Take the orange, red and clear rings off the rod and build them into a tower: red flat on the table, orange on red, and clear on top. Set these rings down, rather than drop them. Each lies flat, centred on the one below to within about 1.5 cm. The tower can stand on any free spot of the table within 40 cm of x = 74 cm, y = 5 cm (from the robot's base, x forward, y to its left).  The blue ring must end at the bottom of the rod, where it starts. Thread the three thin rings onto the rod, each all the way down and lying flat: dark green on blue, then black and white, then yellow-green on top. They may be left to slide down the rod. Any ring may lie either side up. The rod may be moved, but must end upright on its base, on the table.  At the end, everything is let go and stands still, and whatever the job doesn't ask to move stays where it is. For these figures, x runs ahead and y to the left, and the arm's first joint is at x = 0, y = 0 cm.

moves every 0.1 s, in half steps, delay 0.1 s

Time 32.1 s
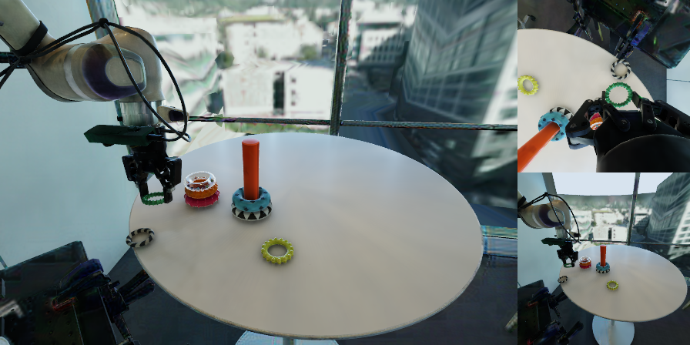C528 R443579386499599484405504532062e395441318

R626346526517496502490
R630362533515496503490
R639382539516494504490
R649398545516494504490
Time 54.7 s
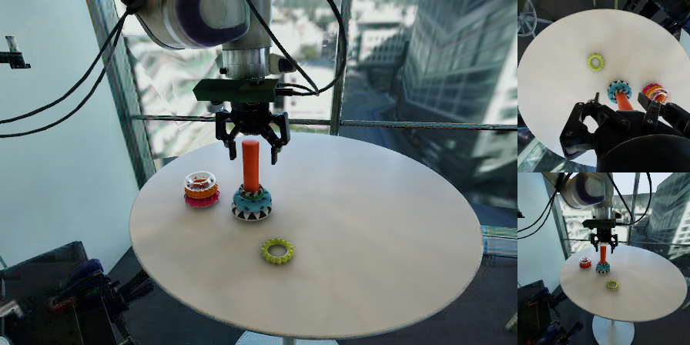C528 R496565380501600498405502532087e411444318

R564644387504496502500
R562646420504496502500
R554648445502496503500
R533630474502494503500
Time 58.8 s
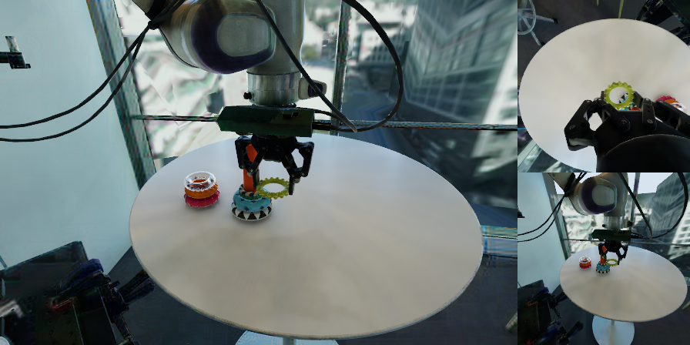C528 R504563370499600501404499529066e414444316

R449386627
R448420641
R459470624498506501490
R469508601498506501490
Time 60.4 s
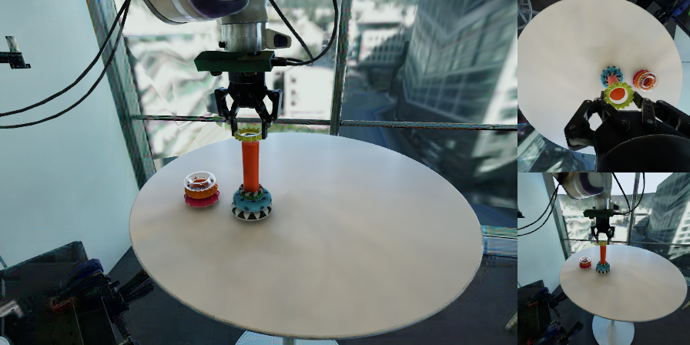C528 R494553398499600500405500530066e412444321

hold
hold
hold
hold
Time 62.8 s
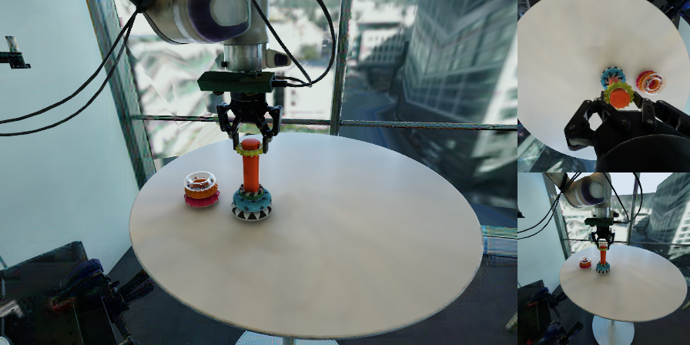C528 R494561397500600500405500530066e414446322

hold
hold
hold
R500502500500500500516
R500502500500500500516
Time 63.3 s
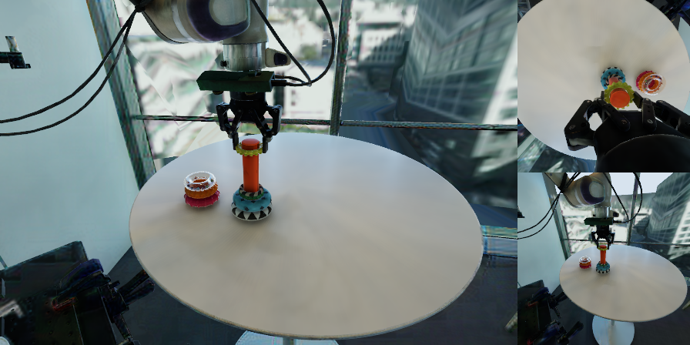C528 R494561397500600500405500530066e414446322

R500502500500500500516
R501502502500500500508
hold
hold
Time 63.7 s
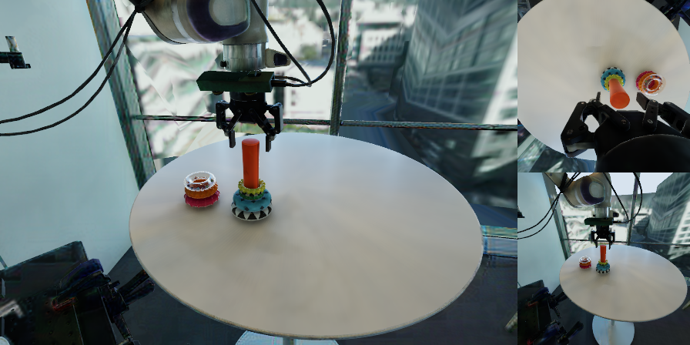C528 R494561397500600499405500530082e414446322

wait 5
R501486502
R501472502
R497436499
R495400496
R481388483
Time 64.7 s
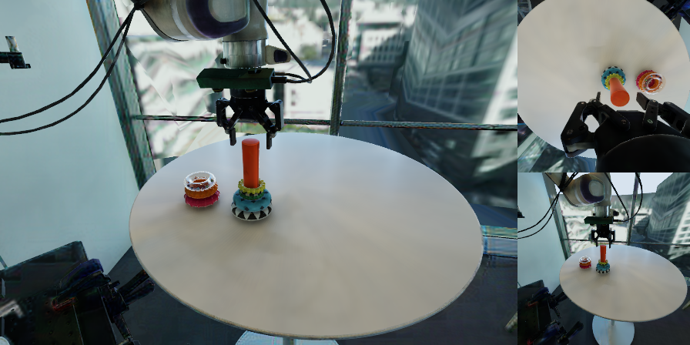C528 R494557397501600500405501530082e412445321

R467388475
R462414471500500504505
R462440474501500506505
R468468481501498509500
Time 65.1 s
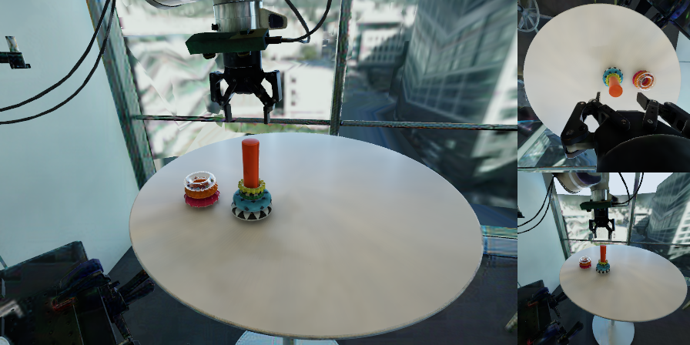C528 R492543395504600499405504531087e406442318

R475488485501498509500
R480498489501498509500
R482500492501496509500
R483498494502496508500
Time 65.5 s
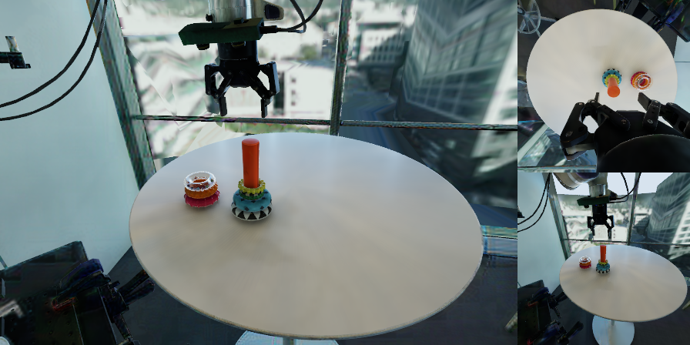C528 R491542394503600499405503531087e404442316

R483496494502496508500
R487494494501496506500
R492494493
R495494496
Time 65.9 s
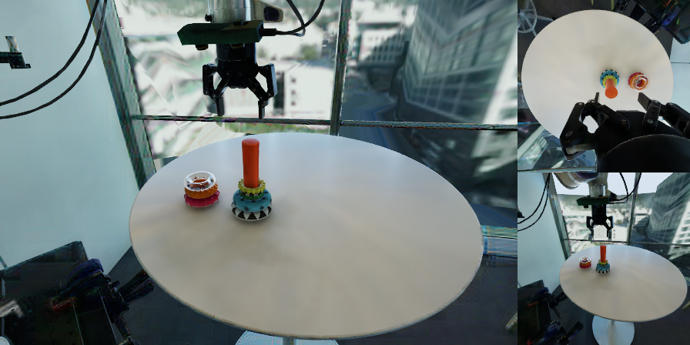C528 R489541394500600499405500530087e403441316

R498496497
hold
hold
hold
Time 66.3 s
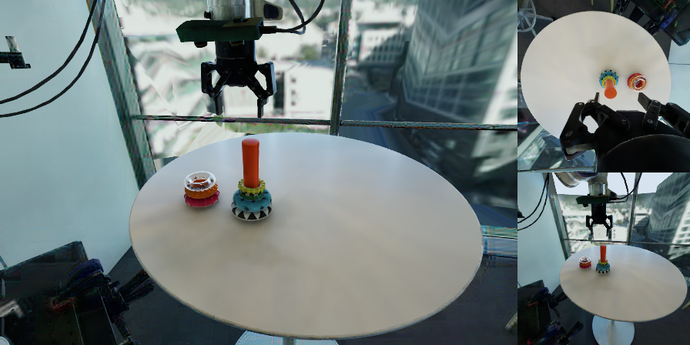C528 R489541393500600500405500530087e403441316

hold
hold
hold
hold
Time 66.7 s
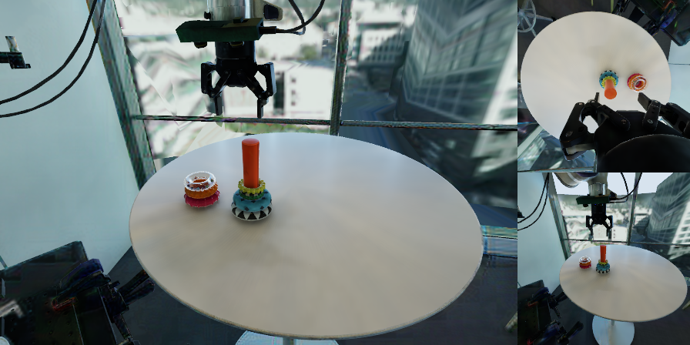C528 R489541393500600499405500530087e403441316

hold
hold
hold
hold
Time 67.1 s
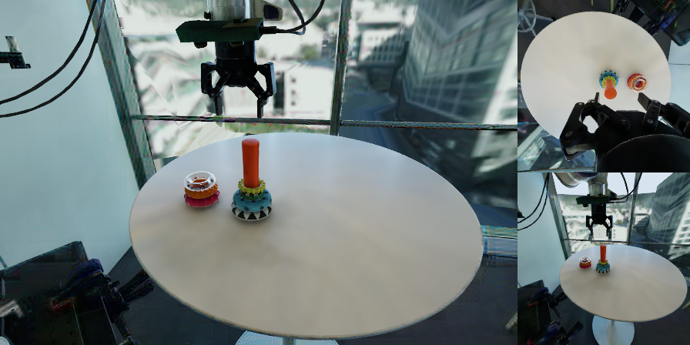C528 R489541393500600499405500530087e403441316

hold
hold
hold
hold
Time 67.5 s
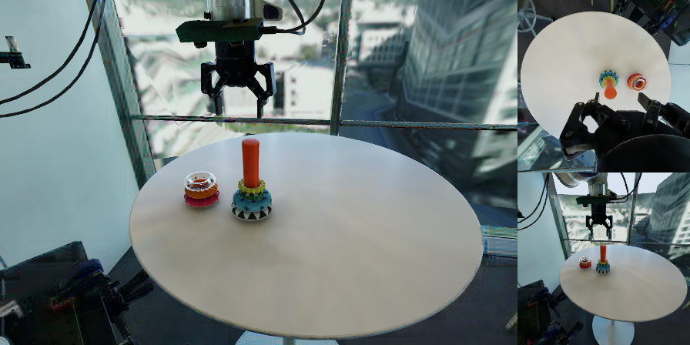C528 R489541393500600499405500530087e403441316

done
